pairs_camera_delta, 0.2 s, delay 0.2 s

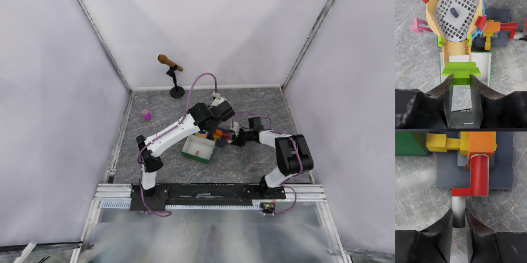R 206 60 1029, -71 12 69, 31 -83 46, 17. L 45 -32 819, 5 -18 98, 93 37 2, 22. Camera 971, -5 -50 -87

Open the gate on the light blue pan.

R: position x=+8 y=-16 z=+12 rotation rx=+3.5 ry=+1.6 rz=+0.0 grip=-17 | L: rotation rx=-0.1 ry=+0.0 rz=+0.0 grip=-7
